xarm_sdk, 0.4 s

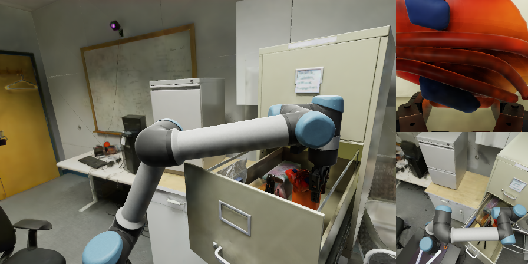R 401 -568 291, -1 -1 -100, 97 -25 -1, 53. Camera -253 -547 645, 82 52 -24, 53 -85 -5
arm.set_servo_cartesian([401.5, -568.5, 291.2, -179.6, 0.4, 75.7])
arm.set_gripper_position(532)

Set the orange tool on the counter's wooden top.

arm.set_servo_cartesian([335.1, -561.9, 380.8, -179.9, 1.0, 76.1])
arm.set_gripper_position(132)
